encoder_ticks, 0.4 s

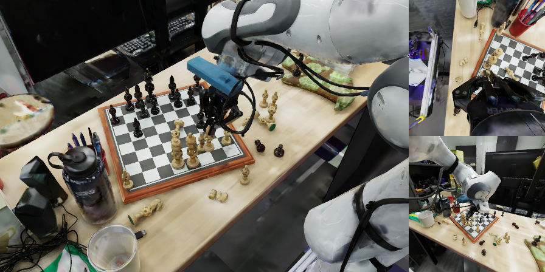R joints -29 -16 15 -140 33 113 57, 425 -4 142, -1 47 -88, 100 2 0, 15. Camera -16 432 798, 49 -46 -74, -69 -73 0
1714,1867,2216,453,2424,3339,2694,15

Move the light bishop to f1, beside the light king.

1718,1900,2224,445,2434,3383,2683,0
